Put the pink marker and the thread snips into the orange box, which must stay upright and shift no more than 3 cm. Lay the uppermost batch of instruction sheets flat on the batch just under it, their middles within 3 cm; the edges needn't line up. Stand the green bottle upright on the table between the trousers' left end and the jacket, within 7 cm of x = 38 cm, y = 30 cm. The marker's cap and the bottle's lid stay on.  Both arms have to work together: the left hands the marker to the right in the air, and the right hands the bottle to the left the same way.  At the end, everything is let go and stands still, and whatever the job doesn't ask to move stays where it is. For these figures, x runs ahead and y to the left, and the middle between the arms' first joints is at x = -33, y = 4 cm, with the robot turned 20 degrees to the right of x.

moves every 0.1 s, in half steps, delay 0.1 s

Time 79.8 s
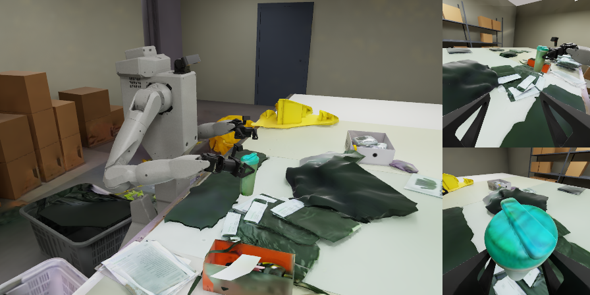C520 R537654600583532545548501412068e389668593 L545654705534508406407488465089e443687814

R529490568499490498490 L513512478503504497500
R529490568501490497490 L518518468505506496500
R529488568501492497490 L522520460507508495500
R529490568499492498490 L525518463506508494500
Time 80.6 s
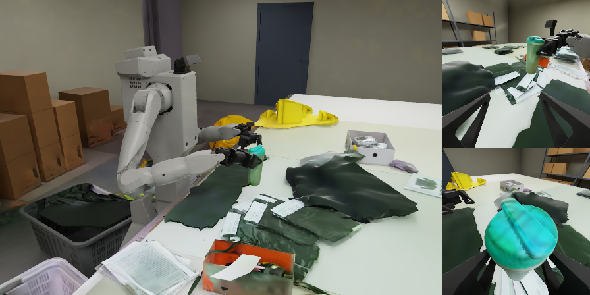C520 R548655628577531556559500419068e403674597 L550661692526513404404495473089e456689810

R529488568501492497490 L524518462507508495500
R529490570499490498490 L522514471505504496500
R531488570499490498490 L516508479503502497500
R531488568501492497490 L511506483503504497500
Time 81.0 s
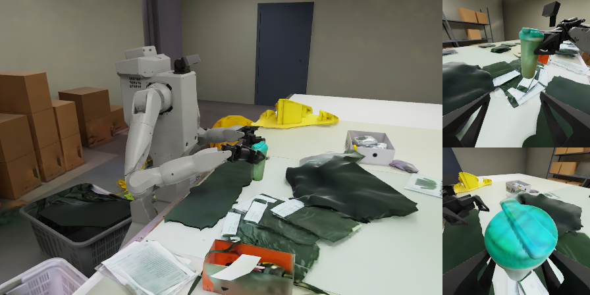C520 R553655642573531561564501423068e411677601 L554664685523516404403499477089e464689806

R528490562501492497490 L507506489
R524492555499494498490 L506502498
R521490541499494498490 L504498501
R517492534
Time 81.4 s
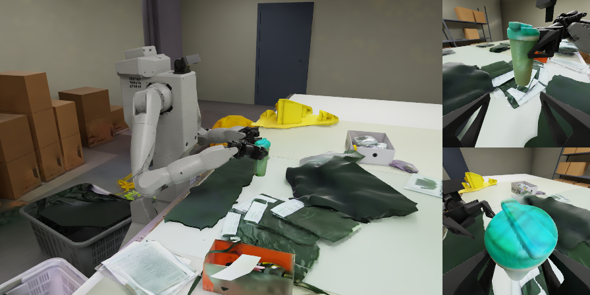C520 R557655655569531565568501427068e419679604 L554666683521517404402500479089e466689805

R514492527501496497490
R511494519e516496497
R510494516e514492493
R507492514
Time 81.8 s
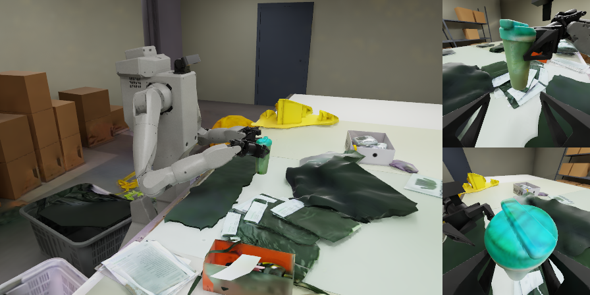C520 R560655660568531566570501428068e423679606 L554666683521517404402500479089e466689805

R506494511499498498490
R508492510
R508494510
R507494513499498498490
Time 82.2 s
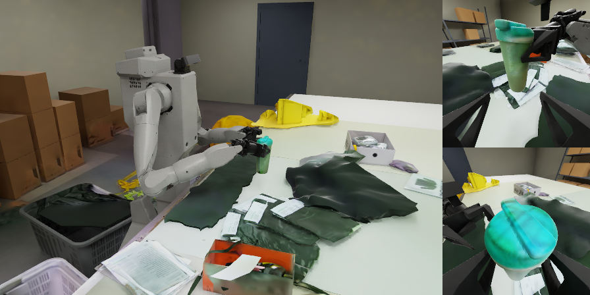C520 R561655662568531567570500429067e425679605 L554666683521517404402500479089e466689805

R503496509
R503494503
R502494499
R502494499
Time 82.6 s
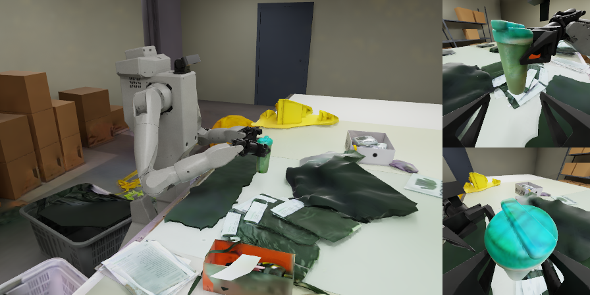C520 R561655664567531568571501429067e426679606 L554666683521517404402500479089e466689805

R502494499
hold
hold
hold
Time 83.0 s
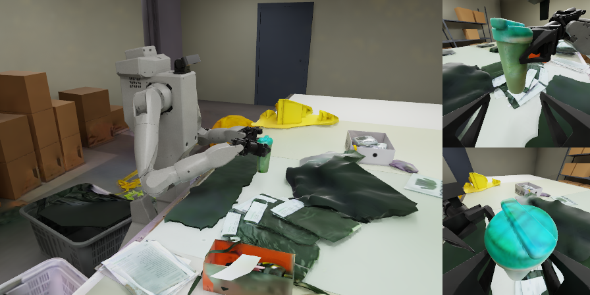C520 R561655664567531568571500429067e426679606 L554666683521517404402500479089e466689805

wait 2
L505504477
L508506452
L514506433
L514502433
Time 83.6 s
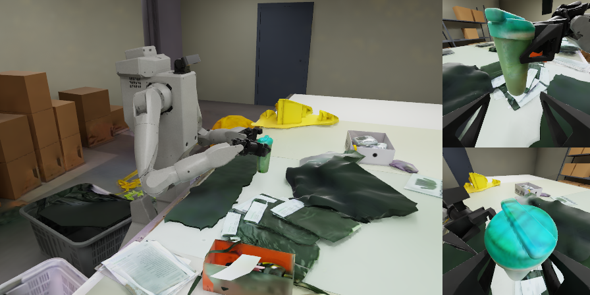C520 R561655664567531567571500429067e426679606 L555667678520518404402501480089e469689802

L513500453
L511502464
L508504468
L509506467
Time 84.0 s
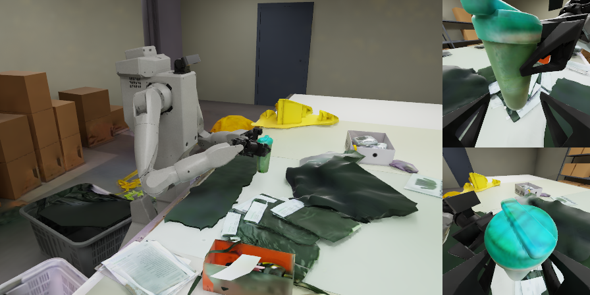C520 R561655664567531568571500429067e426679606 L557668669520517403402501480089e472691794

L507502472
L504500482
L504500486
L503502484
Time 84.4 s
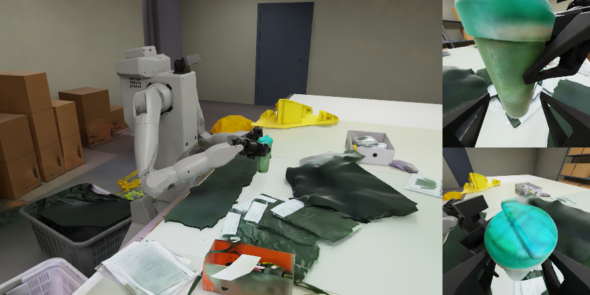C520 R561655664567531568571500429067e426679606 L559668665520517403402501480089e474692790

L502502482
L502502482
L503502484
L502502489
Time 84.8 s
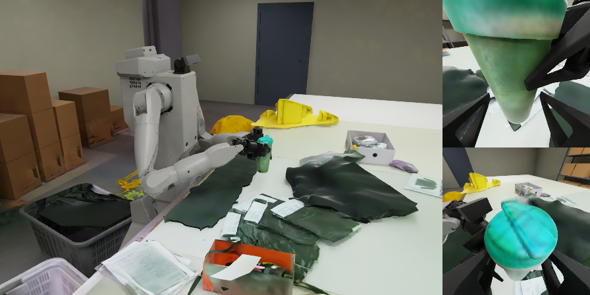C520 R561655664567531568571500429067e426679606 L559669662520517404402500480089e475692788

L500500494
hold
hold
L499500498500498500460
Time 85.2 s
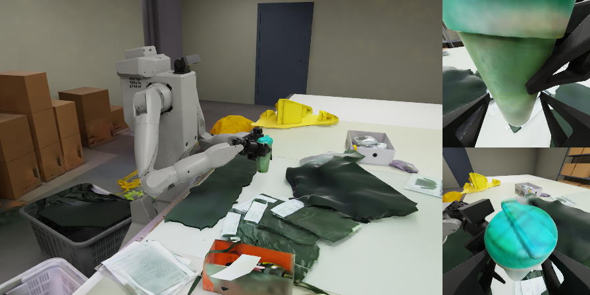C520 R561655664567531568571500429067e426679606 L559669661520517404402500480089e475692787

L499500498500498500460
L497500497500500500460
L500500500500500500460
L500500500500500500460
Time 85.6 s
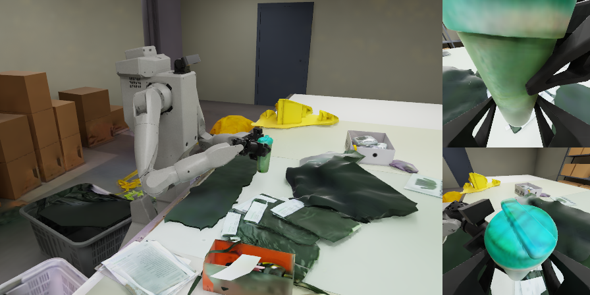C520 R561655664567530567571500429067e426679606 L560669661521517404402501479062e475692787

L500502500500500500460
hold
hold
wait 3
R494498494500500500523
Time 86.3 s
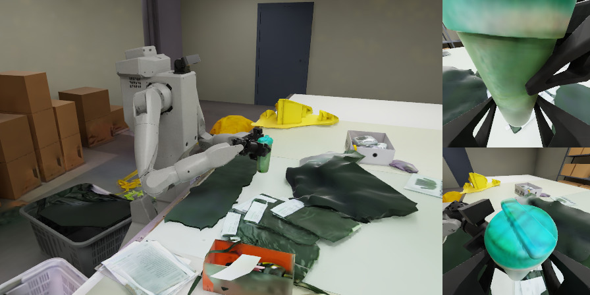C520 R561655664567530567571500429067e426679606 L560669661521517404402501479061e475692787

R486496486500500500523
R468488469500500500522 L507504519500496500490
R455484452498500501506 L514504540498492501490
R448490442 L523508560498488501490
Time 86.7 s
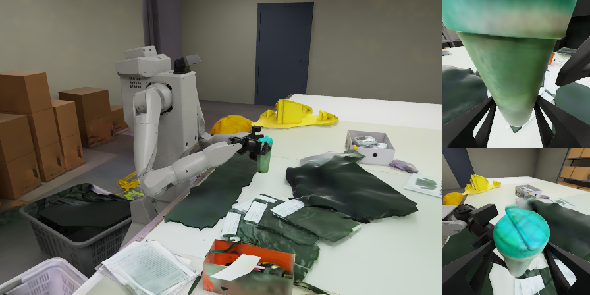C520 R558651661567529568571499430088e423678604 L560670662522517404403500478061e474692788

R448490442 L526512572500488500490
R446490445 L524512572500488500490
R446490449 L524510572500488500490
R452494454e441466459 L523510570500488500490
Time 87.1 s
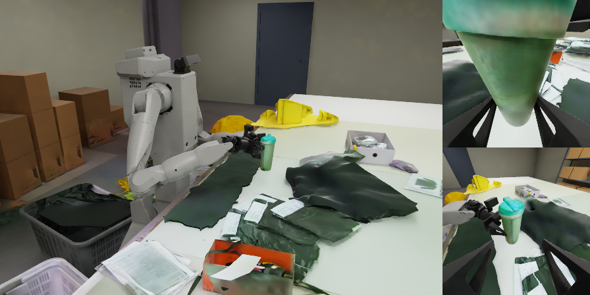C520 R548646650567529568571499430088e413673597 L566672676530517406405500469061e470692795

R458494460e446464462 L520510569499488498490
R474500473 L523510570497488499490
R490506489 L523510570498488501490
R497508499 L523512570500488500490
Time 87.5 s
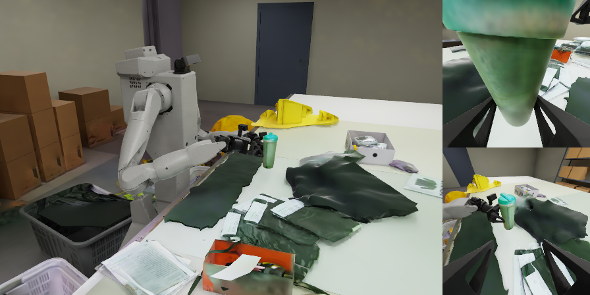C520 R542644643568530567571498429088e405668591 L571675689539517409408500461061e465691801

R499506503 L523510570499488498490
R500504500 L522508568499488498490
R500506500 L522510568500488500490
R500506500 L523510570500488500490
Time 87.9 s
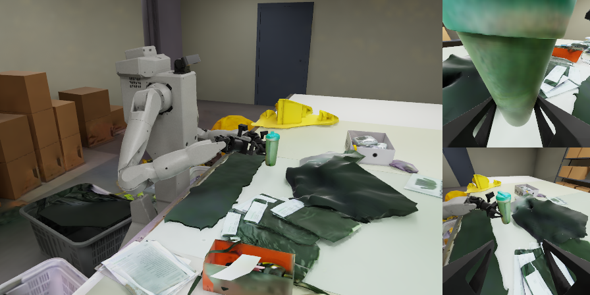C520 R542644643568530567571498429088e405668591 L576677703547517413412500453061e460689807

Re497490491 L526512572498488501490
Re496490489 L526514572498488501490
L525514570500488500490
R501498496 L525512570500488500490
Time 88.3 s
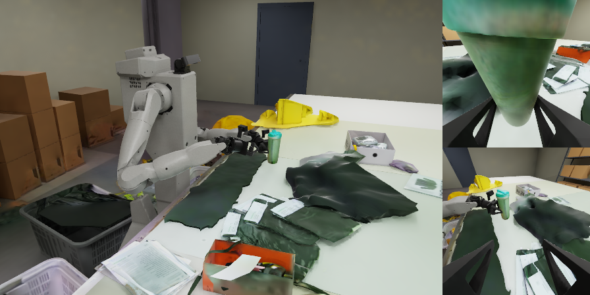C520 R541645644567530568572500430088e405668590 L582679717554517417416500445061e457688811

L526510572499488498490
L526510572499486498490
L526512572500486500490e483498506
L523512570498488501490
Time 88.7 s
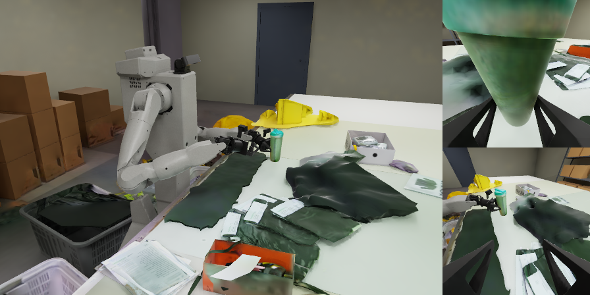C520 R541645644567530568571500430088e404667590 L587682731561517423422501438061e454687814

L525510570498488501490
L524512568498488501490
L524512568499488498490
Re497490491 L525510570499488498490
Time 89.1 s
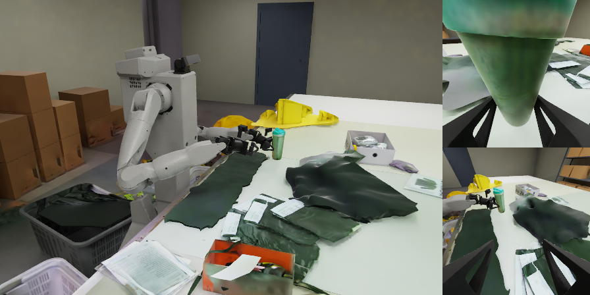C520 R541645644567530568571499430088e404667590 L592684745568518429428500431061e452686815

Re497490491 L525510570500488500490
L525514570500488500490
L527516569499488498490
L526524567497490499490
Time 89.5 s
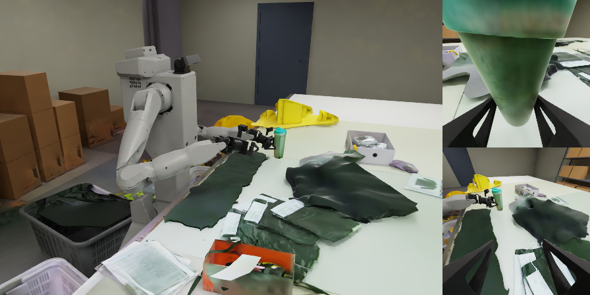C520 R541645643567530567571499430088e404666589 L597687758574517435434500425061e451686816

L524528566498490501490
L523534564500490500490
L520536557499492498490
L515522535
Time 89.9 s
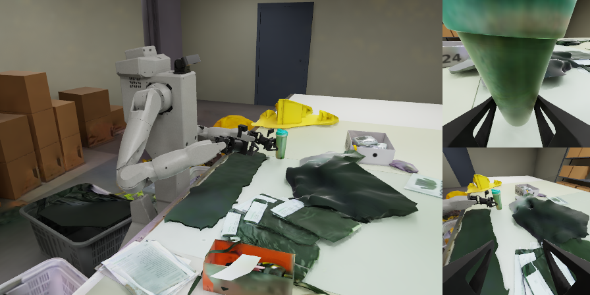C520 R541645643567530567571499430088e404666589 L602694771579517441440500420061e451686817

L513522529500496500490
L512518528
L515516529499496498490
L511512526
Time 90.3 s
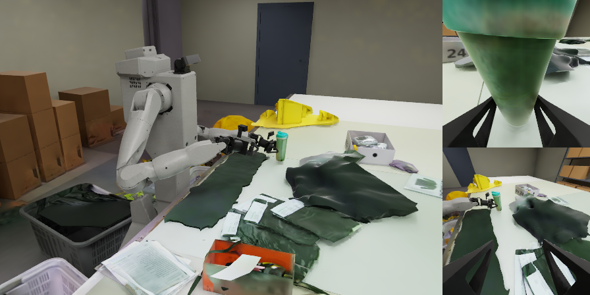C520 R541645643567530568571499430088e404666589 L604700777580518443442500419061e452686817

L509510518
Re497492492 L508506512
Re497490492 L508506510
L506502506
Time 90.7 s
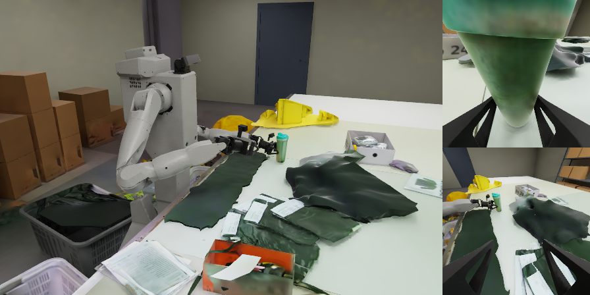C520 R541645644567530568571499430088e404666588 L605704780581518444443499418061e452686817

L503504503
L503506501
L503508501
L503512501
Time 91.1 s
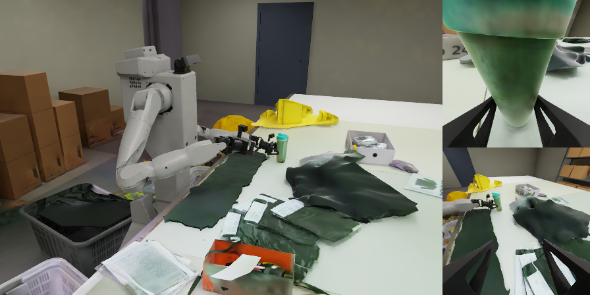C520 R541645644567530568571499430088e404665588 L605705781581517444443500418061e453686816

L500510500
L500508500
L498508501
L498508501
L498508501
L500508500
L500506500
L498506501
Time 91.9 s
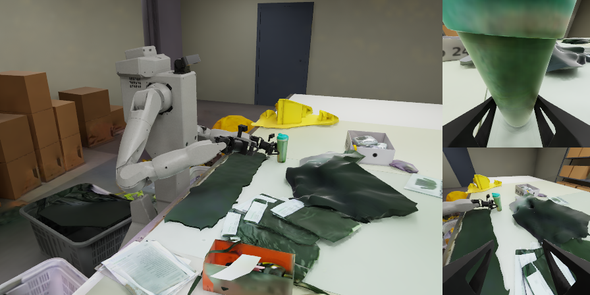C520 R541645643567530568571499430088e404665588 L606705781581516444443500418061e454686816

hold
L498504501
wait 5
L500502500500498500530
L500502500500498500530
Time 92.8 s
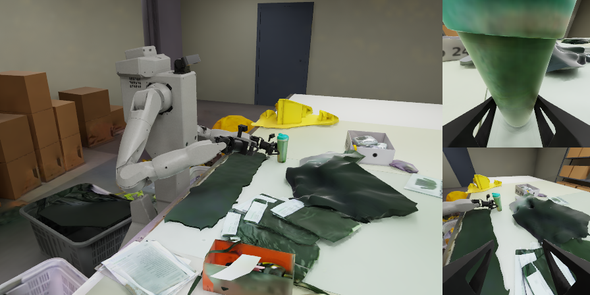C520 R541645643567530568571499430088e404665588 L606705781581516444443500418062e454686816

L498502501500500500527
L502492499499500496508
L506486500
L504488499
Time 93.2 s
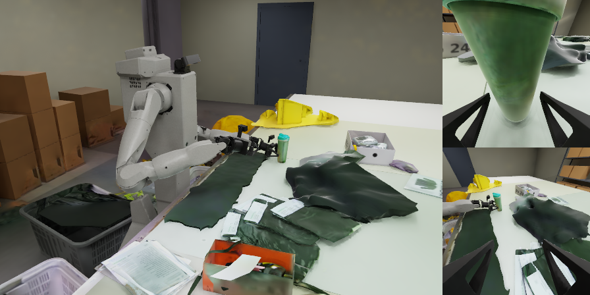C520 R541645643567530568571499430088e404665588 L605707781581518444443500418089e453686816

L502492499
L481492513
L461490527
L443490542
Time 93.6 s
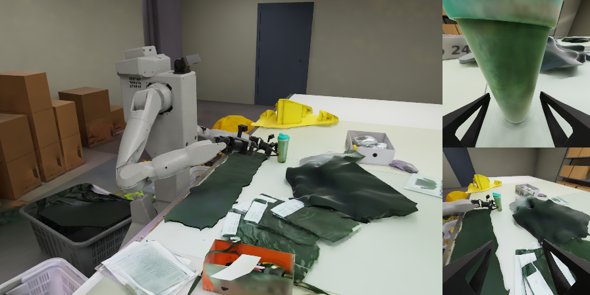C520 R541645643567530568571499430088e404665588 L604705782581516444443501418089e451686817

L434498542
L434490541
L438480535
L459486521
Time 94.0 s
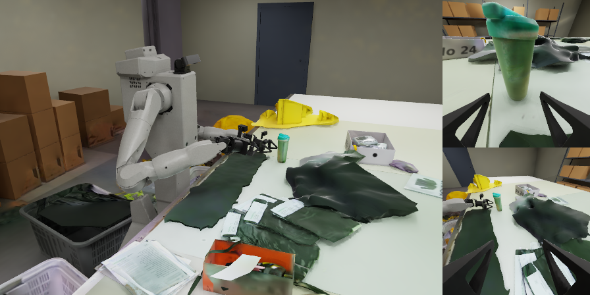C520 R541645643567530568571499430088e404665588 L593702791582516444444501417089e441683821

L466490517
L469488513
L470478517
L474488516
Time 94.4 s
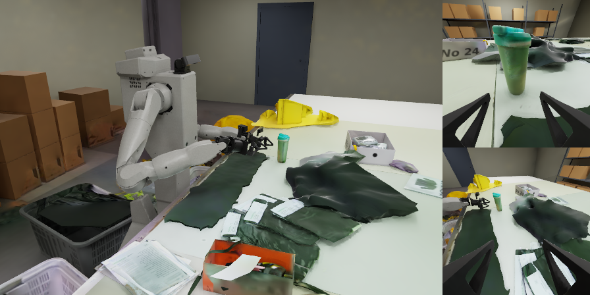C520 R541645643567530568571499430088e404665588 L587698795581516444443501418089e434681824

L477494513
L482494509
L484494508
L486494507
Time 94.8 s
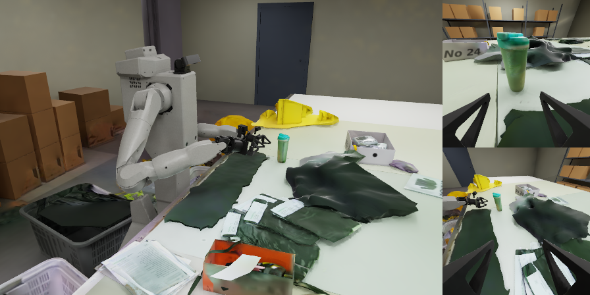C520 R541645643567530568571499430088e404665588 L583696797581516444443501418089e430679826

L487494507
L487494507
L489496506
L492498503
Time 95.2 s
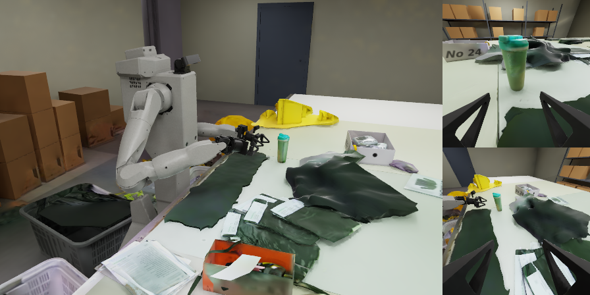C520 R541645643567530568571499430088e404665588 L581695799581516444443501418089e428678826

L496500501
hold
hold
hold
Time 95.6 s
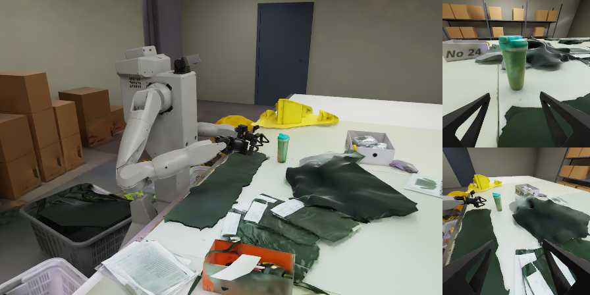C520 R541645643567530568571499430088e404665588 L581695799581516444443501418089e428678826

hold
hold
hold
hold
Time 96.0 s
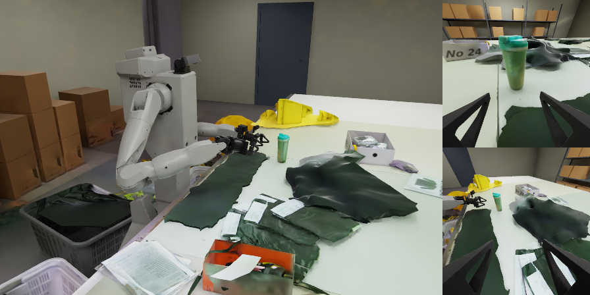C520 R541645643567530568571499430088e404665588 L580695799581517444443501418089e428678826

hold
hold
hold
hold
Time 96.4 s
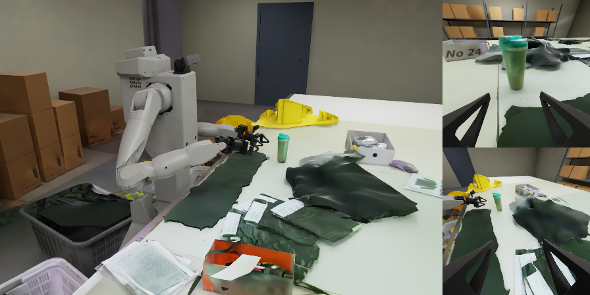C520 R541645643567530568571499430088e404665588 L580695799581517444443501418089e428678826

hold
hold
hold
hold
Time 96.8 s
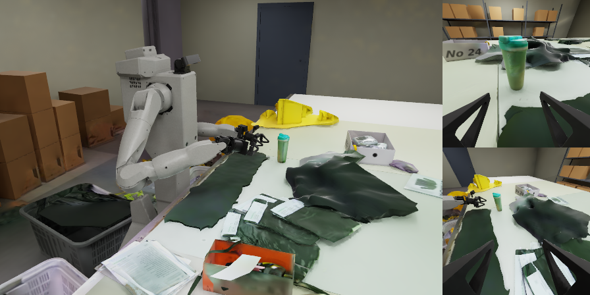C520 R541645643567530568571499430088e404665588 L580695799581517444443501418089e428678826

done
